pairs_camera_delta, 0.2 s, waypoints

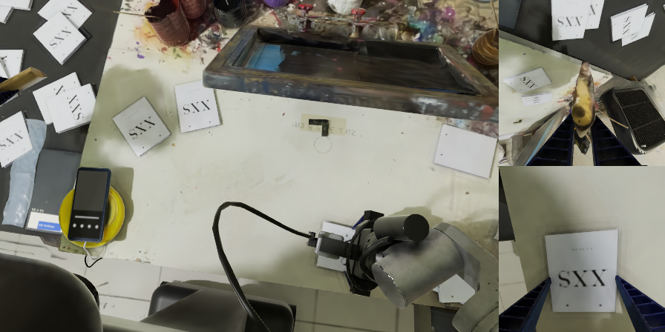R 204 170 823, -17 14 97, 23 -96 18, 87. L -447 -147 761, 42 -34 85, -51 -85 -9, 21. Camera 875, -7 -20 -98

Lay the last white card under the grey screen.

R: position x=-10 y=-18 z=-20 rotation rx=+0.8 ry=+0.6 rz=+4.9 grip=-11 | L: position x=+0 y=+0 z=+0 rotation rx=+0.0 ry=+0.0 rz=-0.1 grip=-21
